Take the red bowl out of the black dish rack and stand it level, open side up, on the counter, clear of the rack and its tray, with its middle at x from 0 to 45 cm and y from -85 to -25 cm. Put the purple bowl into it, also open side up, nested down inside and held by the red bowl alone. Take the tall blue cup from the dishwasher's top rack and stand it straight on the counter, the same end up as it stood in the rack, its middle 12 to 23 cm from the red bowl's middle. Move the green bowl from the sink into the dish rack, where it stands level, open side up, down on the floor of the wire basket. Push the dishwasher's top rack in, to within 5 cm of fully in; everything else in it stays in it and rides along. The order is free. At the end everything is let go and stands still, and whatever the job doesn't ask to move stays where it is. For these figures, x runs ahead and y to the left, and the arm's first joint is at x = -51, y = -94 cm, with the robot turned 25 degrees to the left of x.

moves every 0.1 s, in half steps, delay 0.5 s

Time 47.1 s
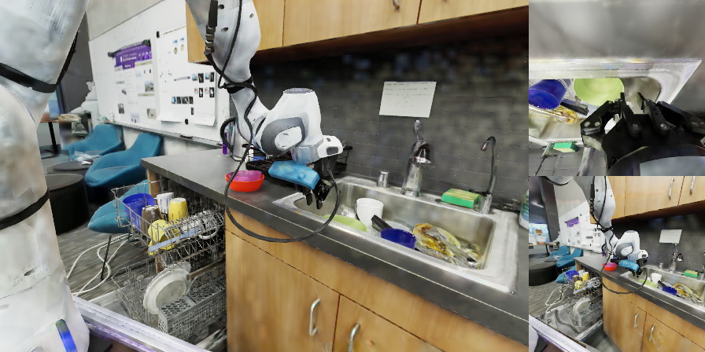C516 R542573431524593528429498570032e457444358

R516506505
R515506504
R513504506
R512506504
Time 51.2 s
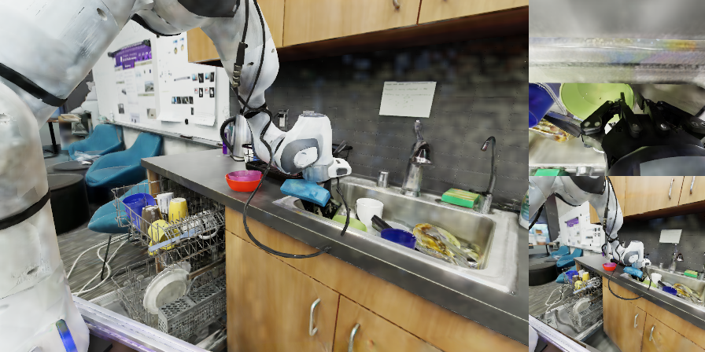C516 R549590433519596519428501570032e465457367

hold
hold
hold
hold
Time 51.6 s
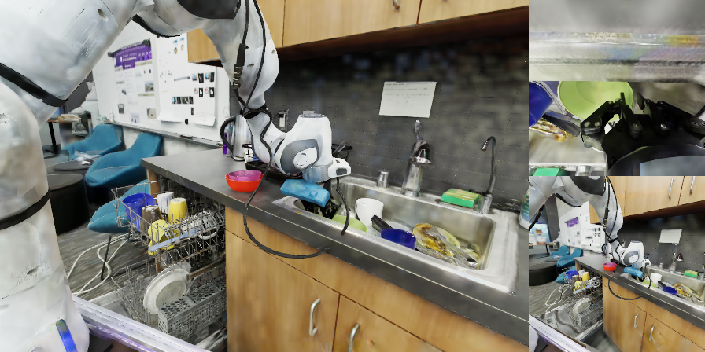C516 R549590434520596519428501570032e465457367

hold
hold
R497500497498500499468
R497500497498500499468
R497500497498500499471
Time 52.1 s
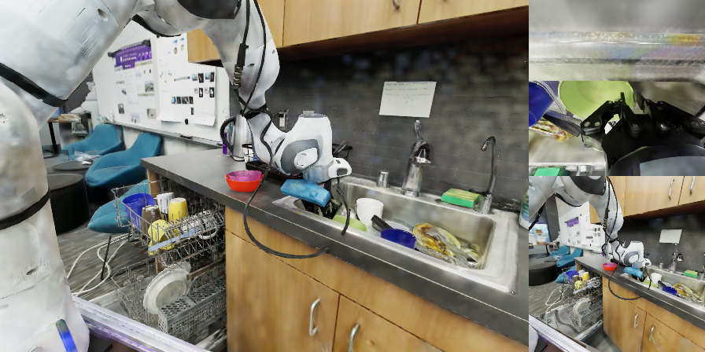C516 R549590434520596519428500570032e465457367

R497500497500500500481
R497500497499500502489
R495502496499500502490
R495502496499500502490
R495502496
